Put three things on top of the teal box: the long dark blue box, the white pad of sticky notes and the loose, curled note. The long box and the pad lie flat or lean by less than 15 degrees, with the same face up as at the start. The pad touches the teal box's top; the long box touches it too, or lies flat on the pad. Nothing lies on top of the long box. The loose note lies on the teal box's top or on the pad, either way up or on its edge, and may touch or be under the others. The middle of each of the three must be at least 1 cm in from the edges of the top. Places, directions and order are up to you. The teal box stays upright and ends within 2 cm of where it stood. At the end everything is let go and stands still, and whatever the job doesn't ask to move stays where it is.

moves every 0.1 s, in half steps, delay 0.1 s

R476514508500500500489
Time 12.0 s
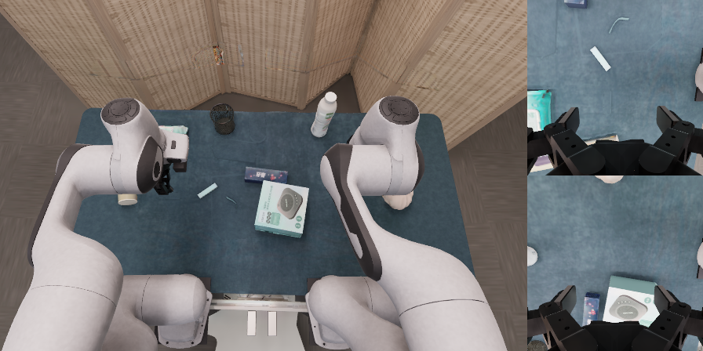C569 R561698327500600502500502400085e559618206 L434704327500600499500499400085e434617210

R452526519500500500489
R419546528500500500492
R395562536
R379576543495508497500
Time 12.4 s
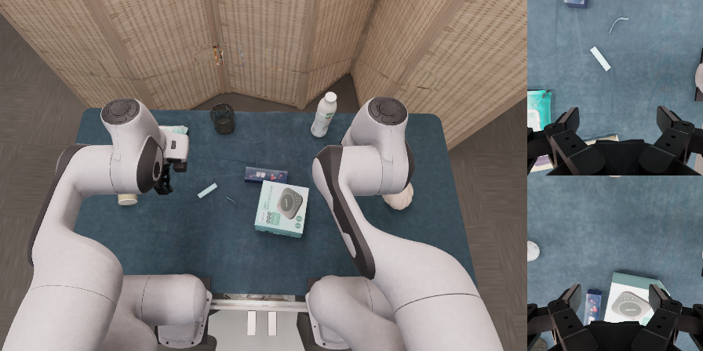C569 R553701329501600504501504400074e559616210 L434704327500600499500499400085e434617210

R373584548494514491500
R369586551491522485500
R366586556490530479500
R362582561491524485500
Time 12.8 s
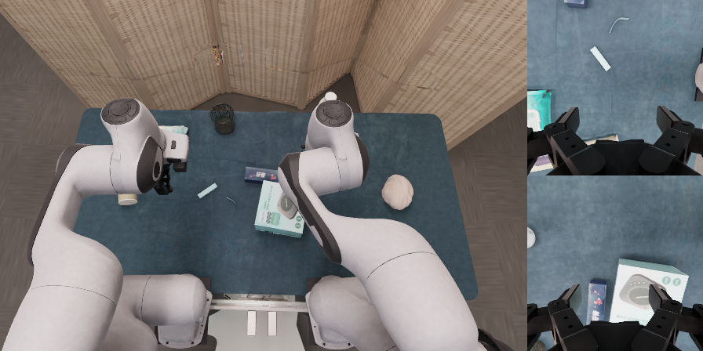C569 R535713334509600502494503400074e556612223 L434704327500600499500499400085e434617210

R365582567493516488500
R370584570494510494500
R373584570495508497500
R372590567496506499500
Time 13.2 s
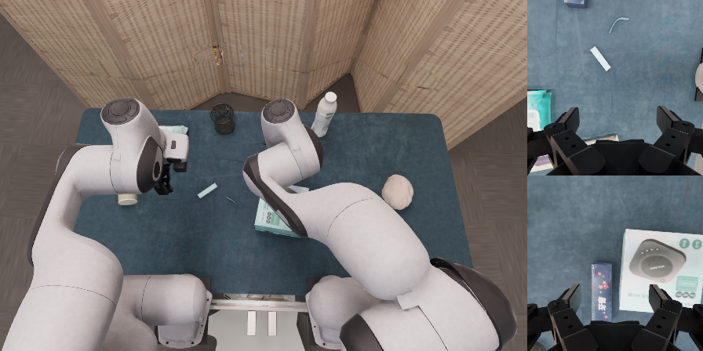C569 R515723341513599500488502401074e551609243 L434704327500600499500499400085e434617210

R371594566
R382604559
R395612555
R421614544
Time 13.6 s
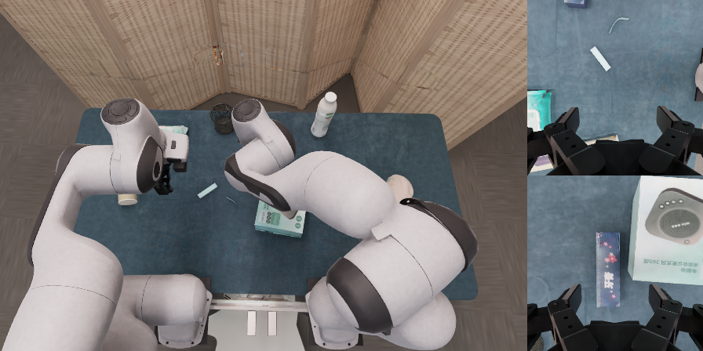C569 R499736348513599500488501401074e548612263 L434704327500600499500499400085e434617210

R443614537
R464602529
R480588523
R490566520
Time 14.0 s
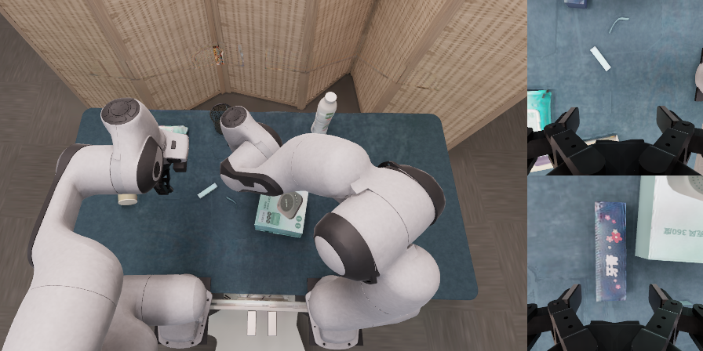C569 R493751350513599498487499401074e545617277 L434704327500600499500499400085e434617210

R495550516
R493530514
R494518513
R492510512
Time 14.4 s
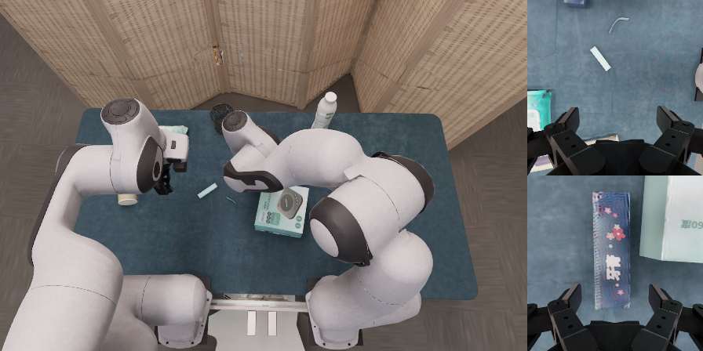C569 R493756351513599497487498401074e545620282 L434704327500600499500499400085e434617210

R494506513
R495506511
R495508511
R496508509
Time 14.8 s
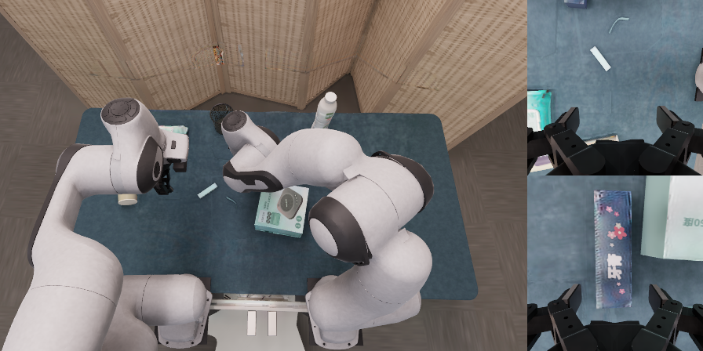C569 R492756352513599498487499401074e544620283 L434704327500600499500499400085e434617210

R497508505
R498506503
hold
hold
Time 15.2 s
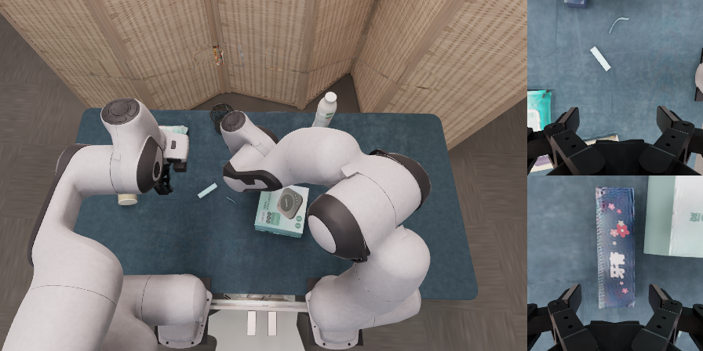C569 R492757352513599498486500401074e544621284 L434704327500600499500499400085e434617210

hold
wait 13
R502516497499498497500
R504534493499496497500
R505554492
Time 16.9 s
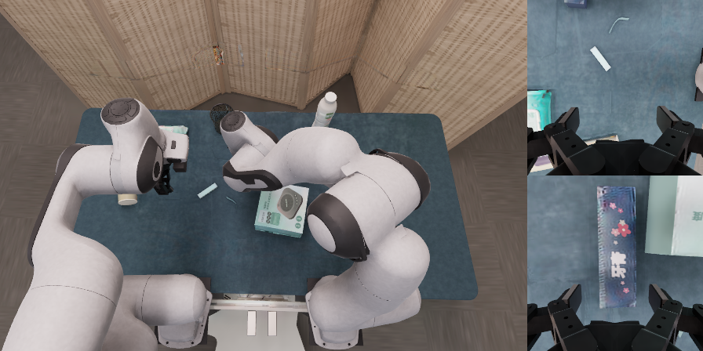C569 R492757353514599498487500401074e544621285 L434704327500600499500499400085e434617210

R507570493
R506570494
R504562498
R500542500
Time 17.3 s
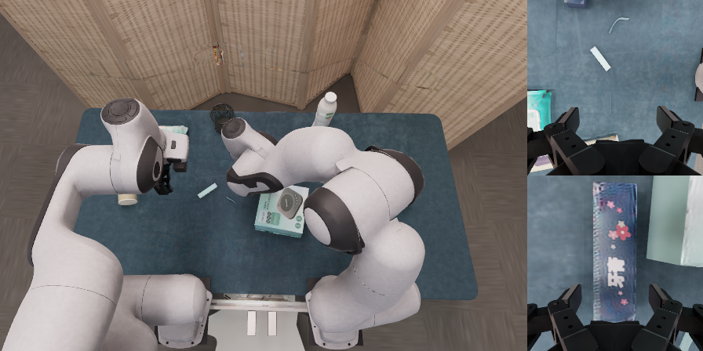C569 R494765351515599498488500401074e543623288 L434704327500600499500499400085e434617210

R499526502
R496516502
R495510504
R495510504500500500460
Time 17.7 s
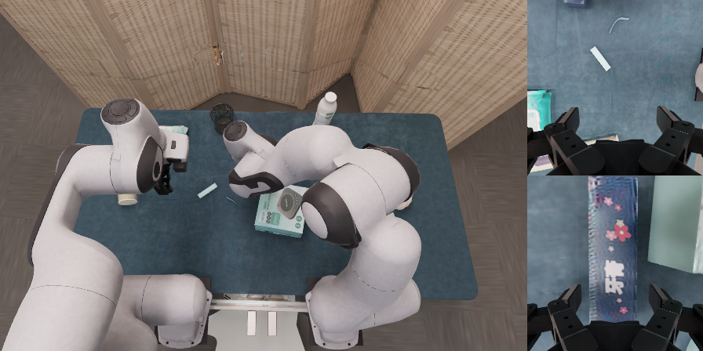C569 R494767351515599498488500401074e542625289 L434704327500600499500499400085e434617210

R497510505500500500460
R498510503500500500460
R498510503500500500460
R498508503500500500460
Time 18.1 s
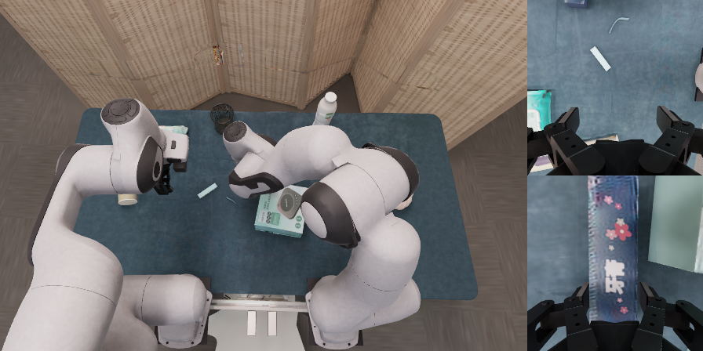C569 R494768351515599499488500401043e542625290 L434704327500600499500499400085e434617210

R498508503499500502460
R499508502499500502460
R499508502499500502460
R499508502499500502460
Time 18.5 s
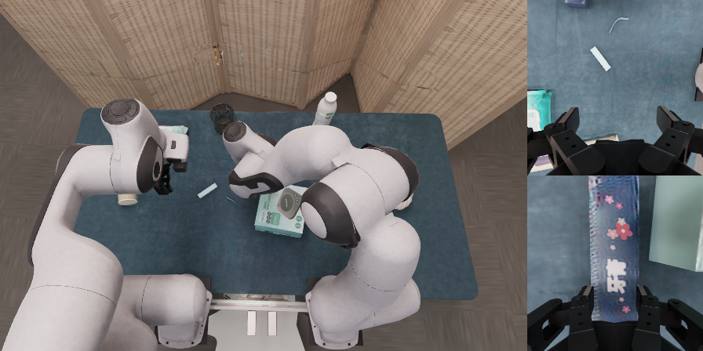C569 R494768351515599499489500401041e542625289 L434704327500600499500499400085e434617210

R499508502
R499508502
R499508502
R496486502
R496462502
R493430503
R493400500
R497408493
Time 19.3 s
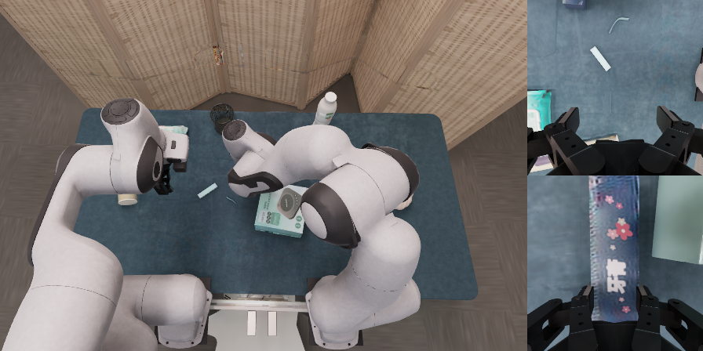C569 R492764353513599500487501401041e542624288 L434704327500600499500499400085e434617210

R506424487
R512450482495496497490
R516468479492496497490
R515478477492498497490
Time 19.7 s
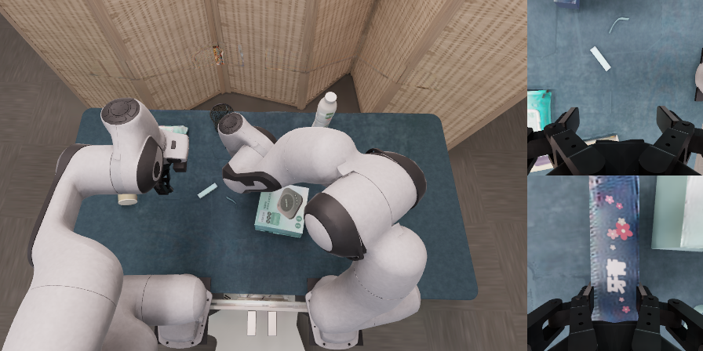C569 R491758354514599502487503401041e543621284 L434704327500600499500499400085e434617210

R514478478491498499490
R512478482494496498490
R510480488
R507486493
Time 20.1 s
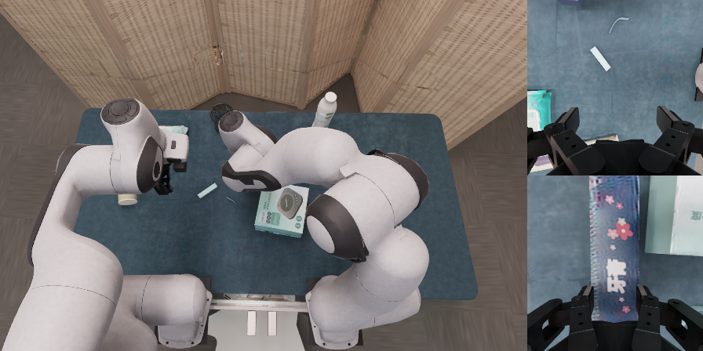C569 R492756352515599498488500401041e544621283 L434704327500600499500499400085e434617210

R503494495
hold
R498504499
R498506503
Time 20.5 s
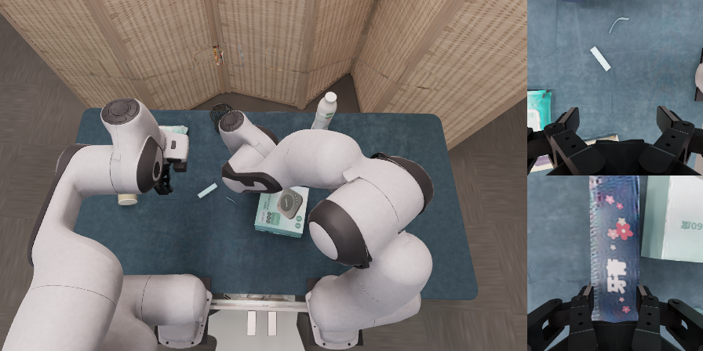C569 R493754351515599498489500401041e544620281 L434704327500600499500499400085e434617210

R498504503
R497504505
R497504505
R497504505
R497504505
R497504505
R497504505
R497504505
R497502505
R497502505
R498502503
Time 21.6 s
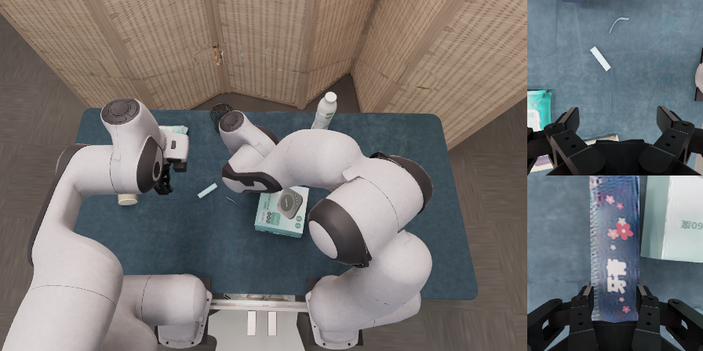C569 R492755351515599498489500401041e544620282 L434704327500600499500499400085e434617210

hold
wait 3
R502468501
R502438501
R519406496502504501490
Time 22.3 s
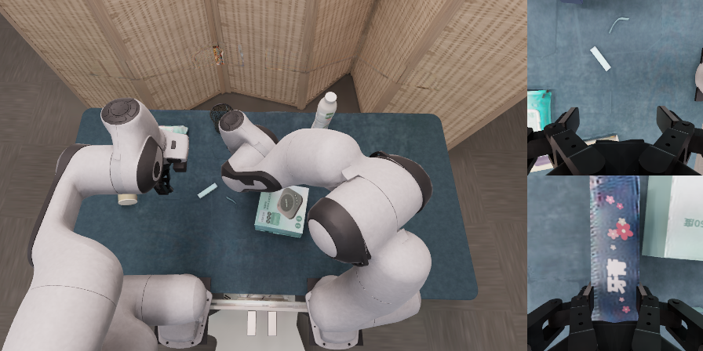C569 R492754352514599498488500401041e544619280 L434704327500600499500499400085e434617210

R538380486
R563380448501506498490
R578388410499506497490
R584418376499508497490
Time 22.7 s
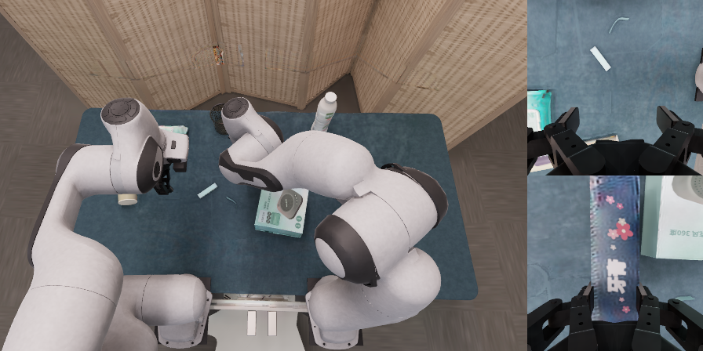C569 R496739352512599498485500401041e547614269 L434704327500600499500499400085e434617210

R586442358501508496490
R577482368502506497490
R568514385
R550538420
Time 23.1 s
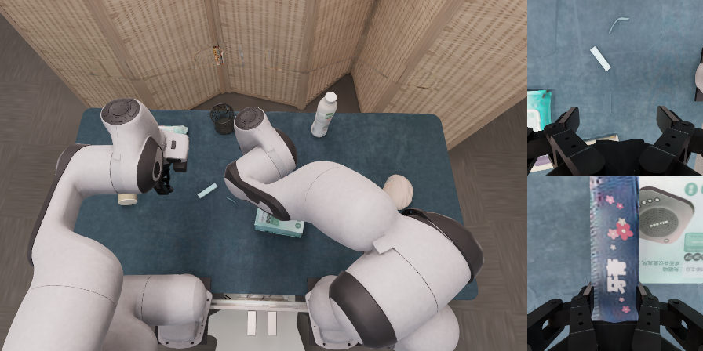C569 R505734335513599496481499402041e549610252 L434704327500600499500499400085e434617210

R530554450
R515550474
R507542486
R504528493
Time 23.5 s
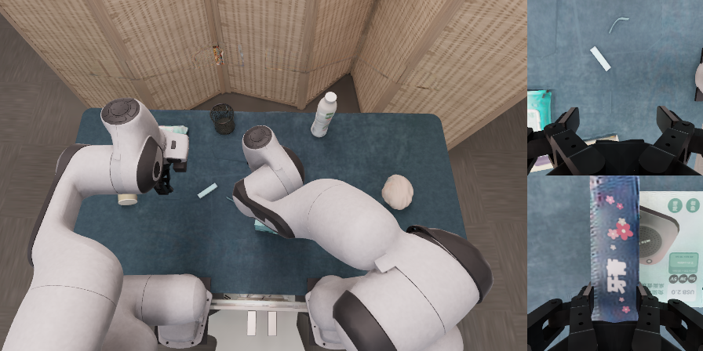C569 R508740330513599497481499402041e549609248 L434704327500600499500499400085e434617210

R503518495
R505510496
R507508497
R507506497
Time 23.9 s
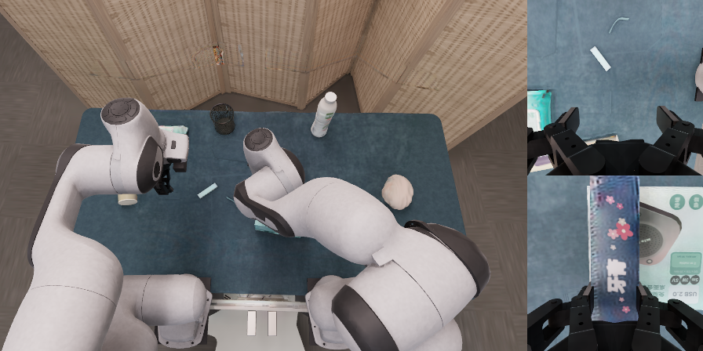C569 R508742330512599496481499402041e549609250 L434704327500600499500499400085e434617210

R507506497
R507506497502500497525
R507506497502500497525
R507504497502502497525
R506502499501502498518
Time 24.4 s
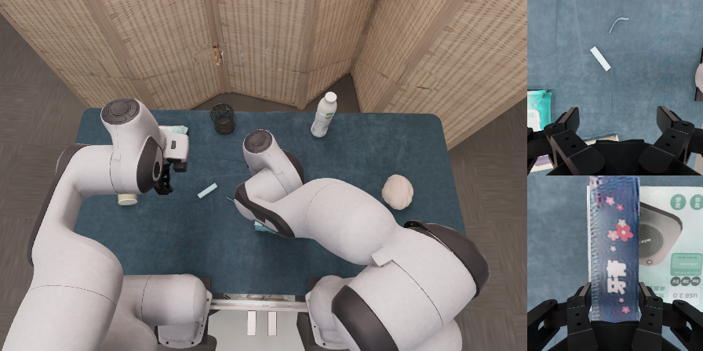C569 R508742329513599497482500402056e549609249 L434704327500600499500499400085e434617210

R504500501501502498509
hold
hold
hold
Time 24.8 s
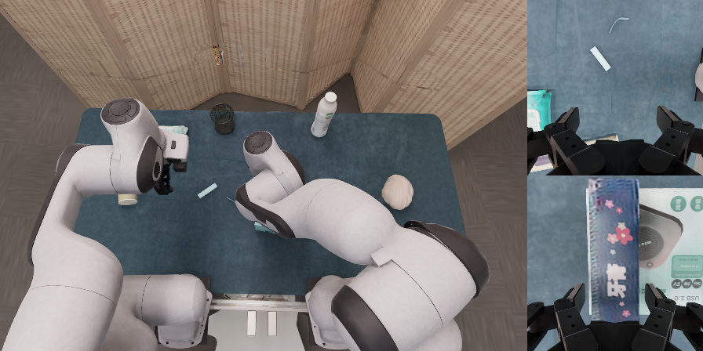C569 R509743329514599498481500402065e549609249 L434704327500600499500499400085e434617210

hold
R500470500 L507530507500492500461
R500440500 L516560515500484500461
R506404499 L526600522500472500465
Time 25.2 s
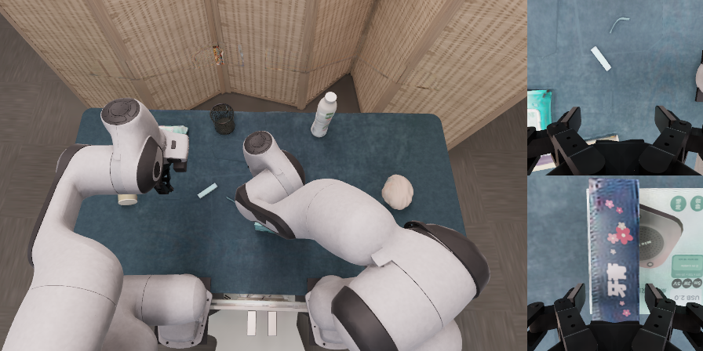C569 R509741330514599499481501402065e549609247 L435705328500600500503500400072e435616211

R512378493 L537632527498462499474
R540374486 L542656530496450499482
R568380480494496506500 L544666536496442499491
R601404473493496507500 L541668536496440499500
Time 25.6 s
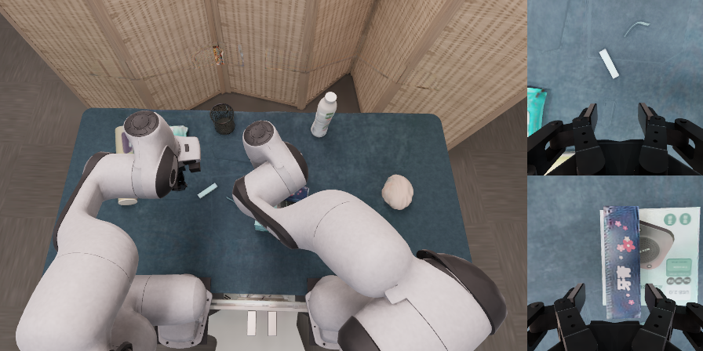C569 R514725331516599501479504402065e552610236 L440723332500600502524502403046e436612223

R622426467491496506500 L540666538496440499500
R635448462491496506500 L535652535494448498500
R641460461491494506500 L532640531495454497500
R645466461494494506500 L524620525495464497500
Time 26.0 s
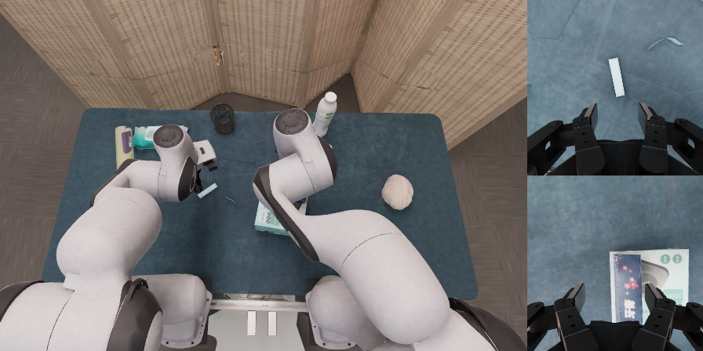C569 R534716330515599500478503403065e555612222 L445745336499600501548502412046e438609243

R648466463494492506500 L519602522497470498500
R647466465495492504500 L511576519497480498500
R644466465495492504500 L505558518498488499500
R636468467495492504500 L502538516497494501500
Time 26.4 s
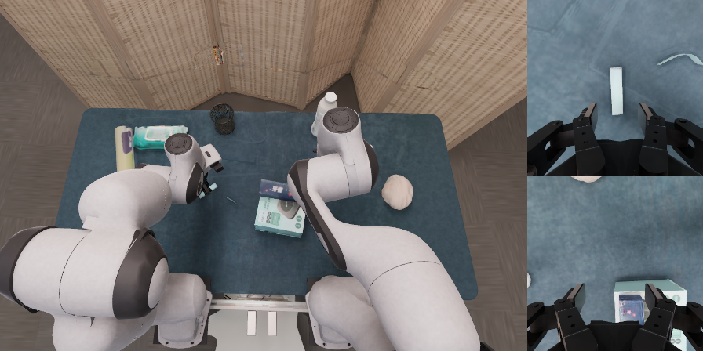C569 R557711327515599500478503403065e556614213 L447757337500600500558500419046e438610258

R629470467494492506500 L501524513
R613474469494492506500 L502514511
R600476472494492506500 L502510511
R580480476494492506500 L502508508
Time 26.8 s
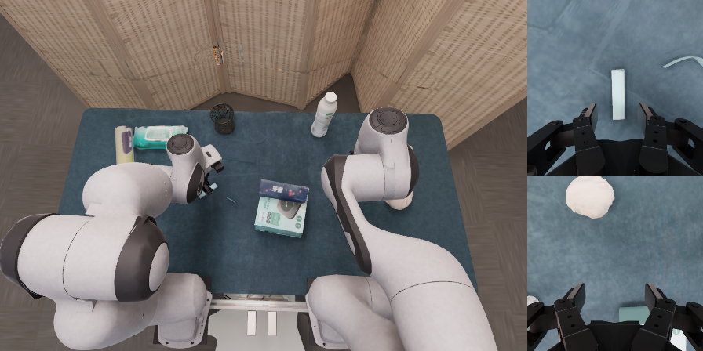C569 R577707325515599500477504403065e556616209 L447759338500600500559500419046e437610262

R566482479492492505500 L503508507
R547484483492492505500 L502508504
R535486487492492505500 L501506503
R519488489492492505500
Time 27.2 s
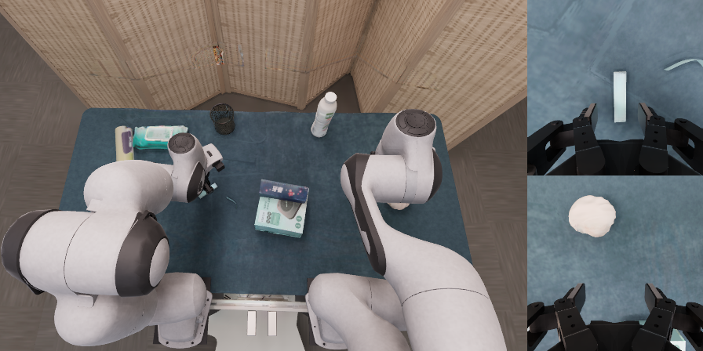C569 R586706323516599500477504403065e555617208 L448760339500600499559500419046e437611264

R508492491492492505500
R501494491493492507500
R501494491493492507500
R501494491493492507500
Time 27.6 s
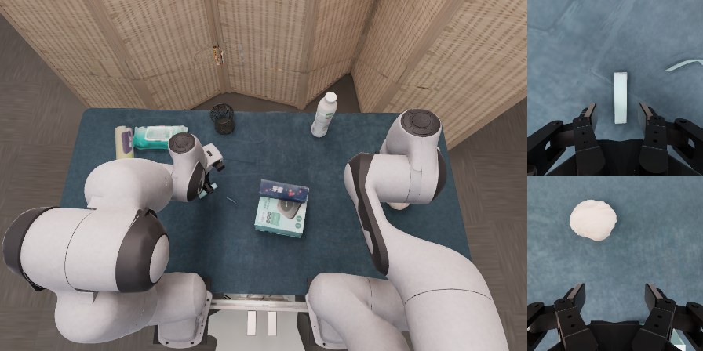C569 R587705323516599500478504403065e555617208 L447760339500600499559499419046e437611265

R498494492493492507500
R497494493494494506500
R494496498497496505500
R492500502
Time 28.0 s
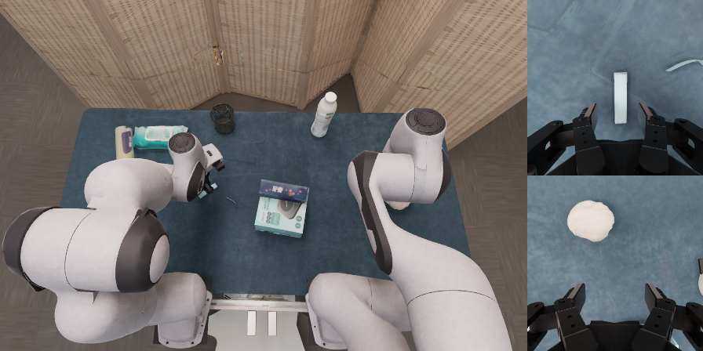C569 R588704322515599498481501402065e556617208 L447760339500600499559499419046e437611265

R491502503
R489504502
R491502503
R493502503
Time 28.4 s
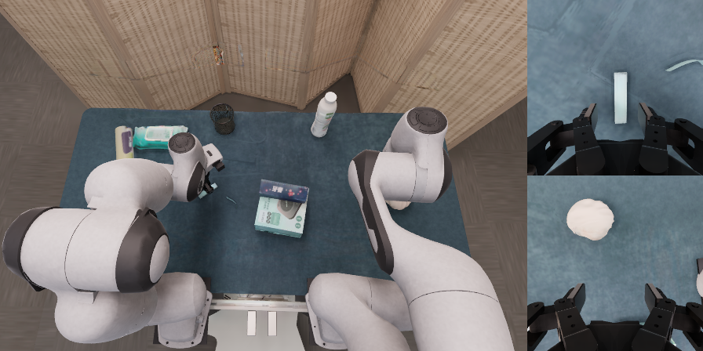C569 R587704322514599498481501402065e556617208 L447760339500600499559499419046e437611265

hold
hold
hold
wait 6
L501506496
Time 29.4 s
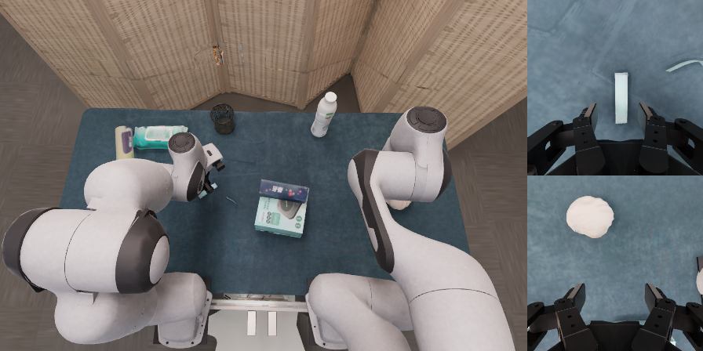C569 R587704322513599498481500402065e556617208 L447760339500600500559500419046e437611264

L502512497
L502516497
L504520498
L506526499501498498500
L507528500
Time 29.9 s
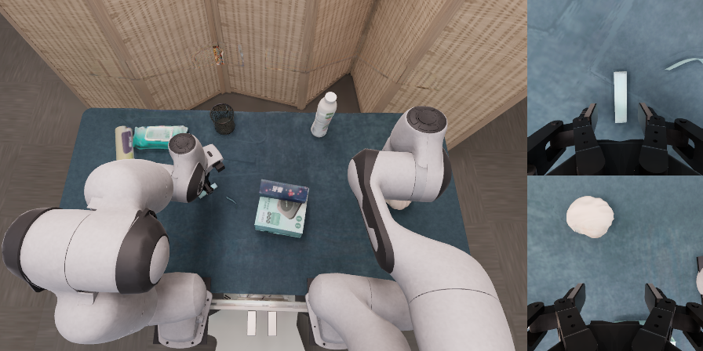C569 R587704322513599498481500402065e556617208 L447760339499600500558500419046e437611265

L507532500
L507534500
L506534502
L505534503
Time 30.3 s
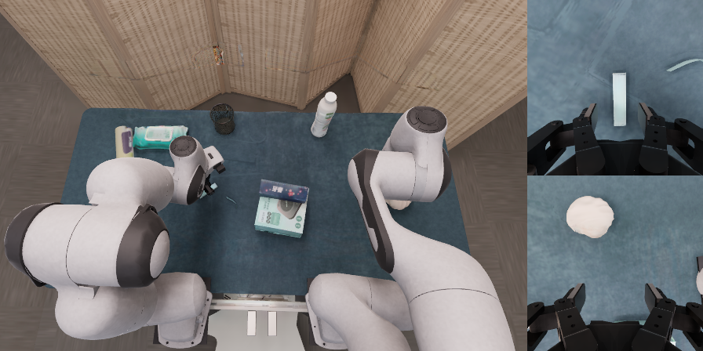C569 R587704322513599498481500402065e556617208 L448763338500600500558501419046e437612267

L503534502
L502532504
L499534504
L499534504
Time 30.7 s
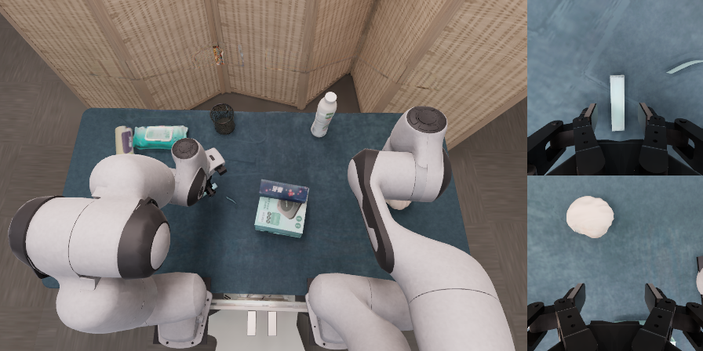C569 R587704322513599498481500402065e556617208 L449765338500600500558501419046e436613270

L498534506
L498532506
L500530507
L500530507
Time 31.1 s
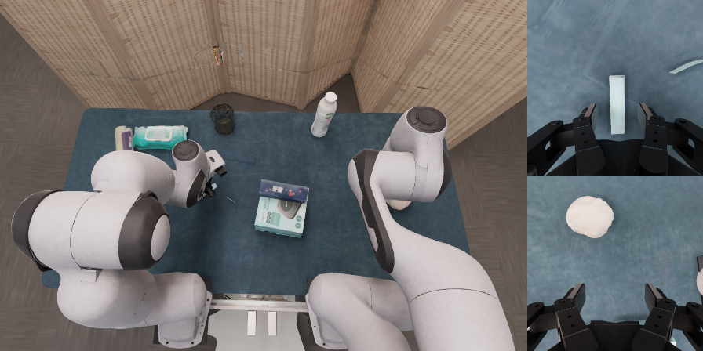C569 R587704322513599498481500402065e556617208 L448768337500600500558501419046e436613273

L502530508
L502530508
L502530508
L502530511
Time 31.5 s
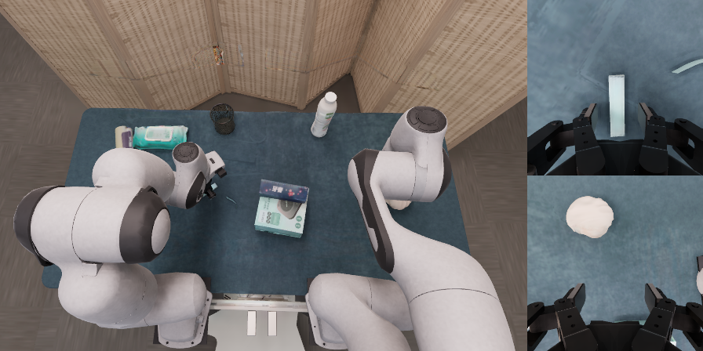C569 R587704322513599498481500402065e556617208 L448770337500600500558501419046e436614275

L502530511
L502530511
L502530511
L501530513
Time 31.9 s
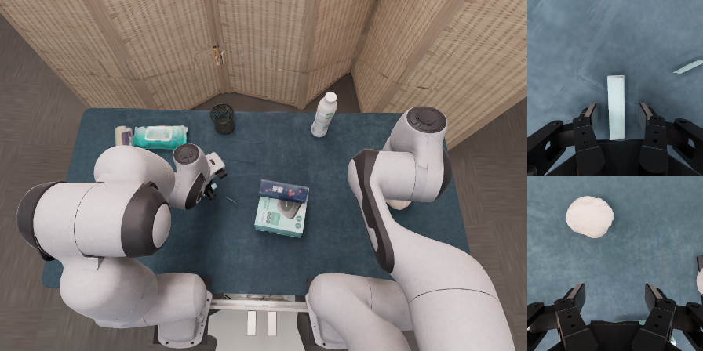C569 R587704322513599498481500402065e556617208 L448771337500600500558500419046e435615277

L501530513
L501530513
L501532513
L501532513
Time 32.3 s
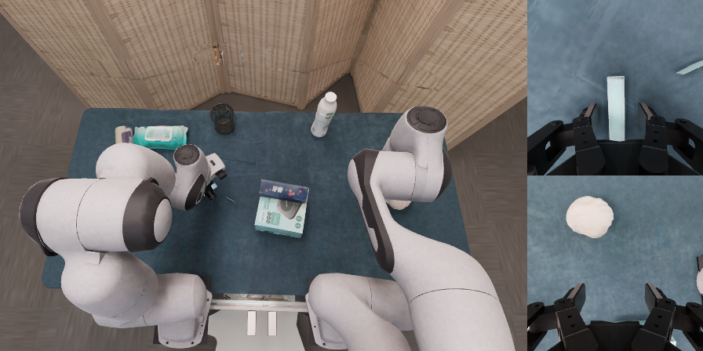C569 R587704322513599498481500402065e556617208 L448773337500600500558501419046e435616278

L500500500500500500500
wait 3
L501496503
L501492506498496499500
L501492506
L499494504
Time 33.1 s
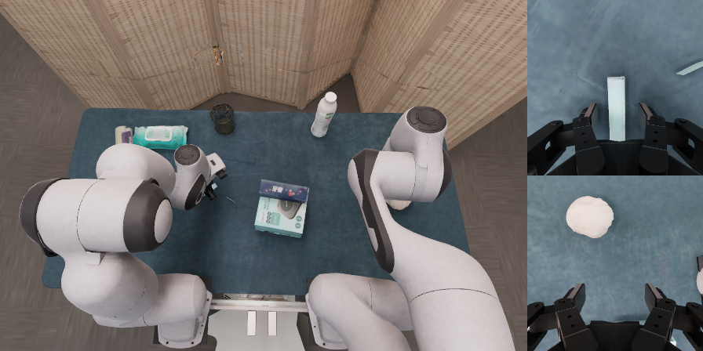C569 R587704322513599498481500402065e556617208 L448772337500600501559501419046e435616278

L499496502497498501460
L499498502496498499460
L497498501496498499460
L497498501496498499467
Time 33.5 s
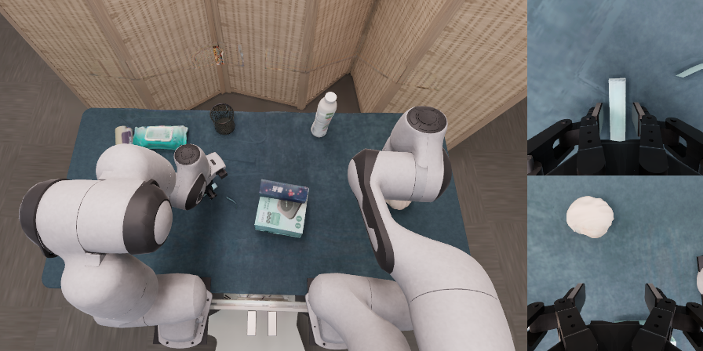C569 R587704322513599498481500402065e556617208 L448772337500600501559501420024e436615278

L498498503498500499476
L498498503498500499483
L499500502500500500484
L499500502500500500484
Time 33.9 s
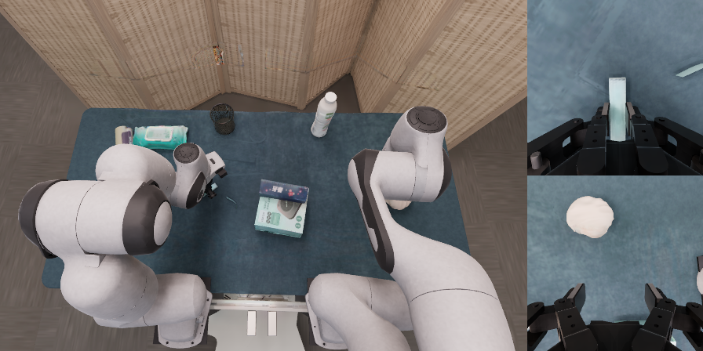C569 R587704322513599498481500402065e556617208 L448772338500600500560500420017e436615277

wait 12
L500478500
L500456500
L500424500
L500400500
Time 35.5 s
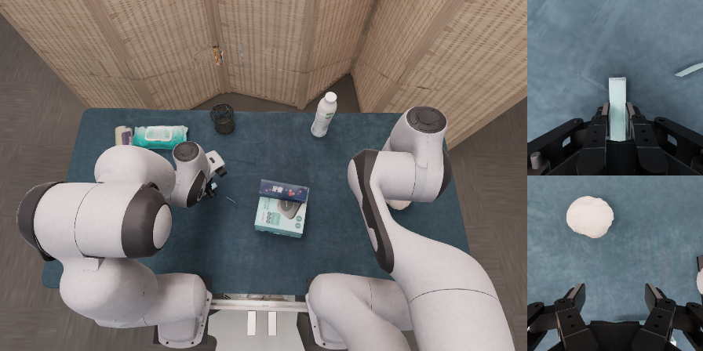C569 R587704322513599498481500402065e556617208 L448768338500600499560499420017e436614273

L499416497
L498442496
L497472491
L497494486
